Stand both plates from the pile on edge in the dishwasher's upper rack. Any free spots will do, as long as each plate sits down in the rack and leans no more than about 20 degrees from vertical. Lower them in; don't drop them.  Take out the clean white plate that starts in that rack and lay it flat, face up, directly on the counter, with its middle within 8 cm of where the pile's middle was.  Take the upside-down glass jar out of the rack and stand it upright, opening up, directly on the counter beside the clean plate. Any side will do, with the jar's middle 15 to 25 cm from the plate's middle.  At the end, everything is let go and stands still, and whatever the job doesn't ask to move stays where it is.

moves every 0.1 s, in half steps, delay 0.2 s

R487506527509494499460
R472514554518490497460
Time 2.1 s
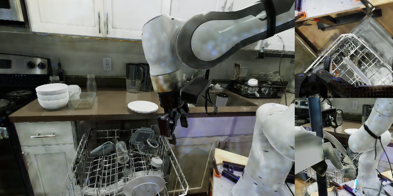C519 R530565349531595501444519419085e623470334

R459518575525486495460
R450520585529484495460
R443520587530484493460
R441518586530484493467
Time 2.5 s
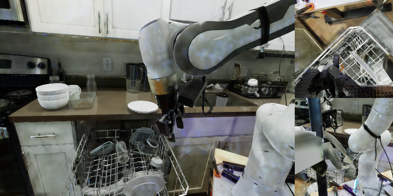C519 R528567356532594511448527419060e620469336

R438518587530484493476
R438518587531484495485
R439516585531486495494
R439516585531486495500
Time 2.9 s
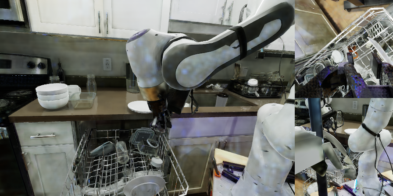C519 R522570369533590528457541419025e611468338

R438516587531486495500
R439518585529486495500
R438518587528486496500
R437520587528484496500
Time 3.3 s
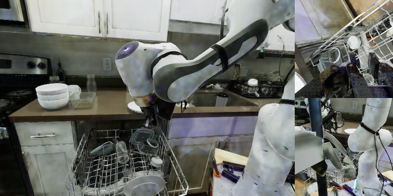C519 R515573382533583545466555424022e602468342

R439520585528484496500
R439520585528484496500
R437520585528484496500
R437520585528486496500
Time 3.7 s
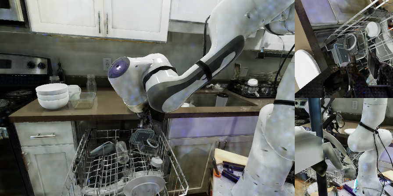C519 R507576397530572562475569432022e591470348

R437520587528486496500
R440522588528486496500
R444520589528486496500
R451520594531486495500
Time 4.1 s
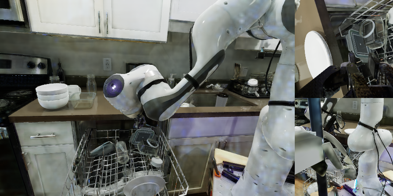C519 R500579408526562574482578440022e584472353

R458518592531486495500
R467516584528488496500
R476510562522494497500
R485506552520494498500
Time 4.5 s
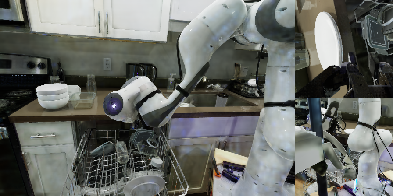C519 R494583420520550584489587451022e576476358

R489500547518494497500
R494498544517494499500
R498498539517496499500
R500498534515498499500
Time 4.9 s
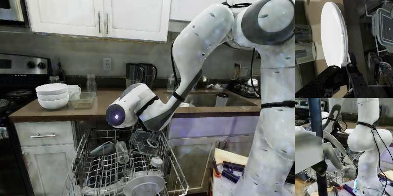C519 R492585428517542589493591458022e571478362

R501500530513498498500
R502500528513498500500
R502498526513496500500
R502498526513496500500
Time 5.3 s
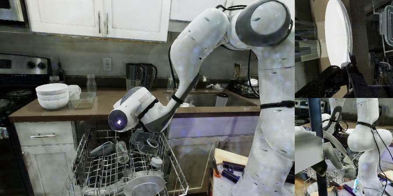C519 R492586432515537592495593463022e570480363

R504496520511498499500
R506494514506500500500
R505492510
R504490508
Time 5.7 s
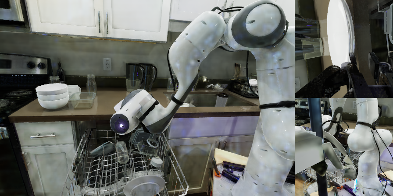C519 R492587434513534593496594466022e568481364

R504490508
R504490508
R502492507
R503494505
R502496501
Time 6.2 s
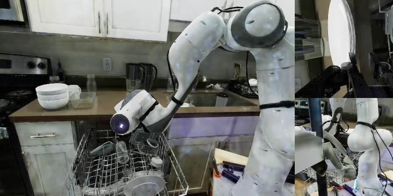C519 R492586435514533593496594467022e568481364

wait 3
R501498511
R503498522497500501500
R504498533
R503500537493498502500
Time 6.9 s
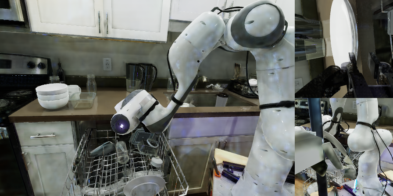C519 R493586437514532594495595468022e568481365

R499502529491498501500
R498504527491498501500
R496504524493498502500
R495506523494496500500
